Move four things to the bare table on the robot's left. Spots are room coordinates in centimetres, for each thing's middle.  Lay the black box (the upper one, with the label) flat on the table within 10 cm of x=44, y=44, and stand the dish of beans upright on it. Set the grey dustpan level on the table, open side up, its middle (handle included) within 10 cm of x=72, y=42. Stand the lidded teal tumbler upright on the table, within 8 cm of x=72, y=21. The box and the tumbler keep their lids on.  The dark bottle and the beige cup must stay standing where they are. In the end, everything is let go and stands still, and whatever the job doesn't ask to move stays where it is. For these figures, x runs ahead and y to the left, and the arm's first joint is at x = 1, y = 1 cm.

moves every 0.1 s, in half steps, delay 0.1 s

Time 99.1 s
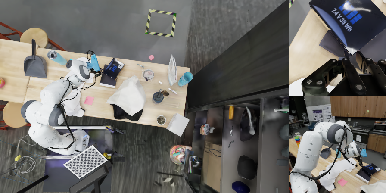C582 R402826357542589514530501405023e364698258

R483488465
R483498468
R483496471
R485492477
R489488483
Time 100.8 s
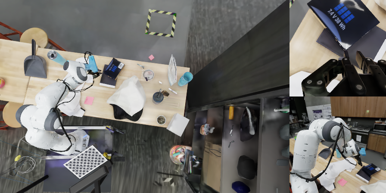C582 R399822352542590514531501405023e362694253

R502502506
R502498506
R502498506
R501498504
hold
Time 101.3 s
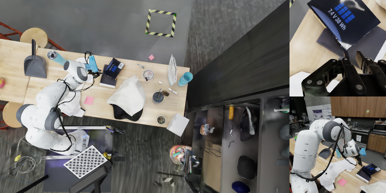C582 R400822353542590514531501405023e362694254

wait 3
R502500503499498498500e500502503
R508500511494494495500e501508512
R519502525487488490500e502518526
R532506541479480483500e504532542
R542508558470472477500e505546559
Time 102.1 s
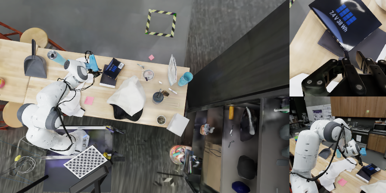C582 R401822355543589513532499405023e363695256

R553510573464468472500e505562572
R560512582457464467500e503576583
R565512589452460466500e500590593
R566512593448460464500e496604596
R565510591442460464500e491618597
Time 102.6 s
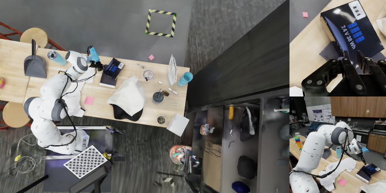C582 R409823366555584503546473416023e363705267

R561508587439462463500e487628595
R554506580438466465500e482636589
R543502570437470467500e479642581
R535498559439474469500e475646572
R526494548439478473500e473644561
